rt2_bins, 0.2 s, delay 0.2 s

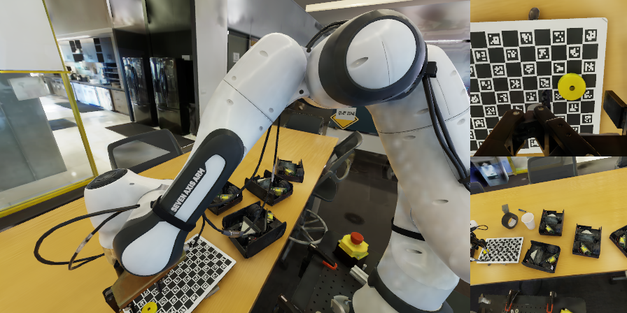R 455 388 72, -9 -1 -100, 1 100 -1, 57. Camera 117 462 603, 59 -68 -42, -74 -67 4

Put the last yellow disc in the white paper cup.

0 128 128 128 128 128 129 84
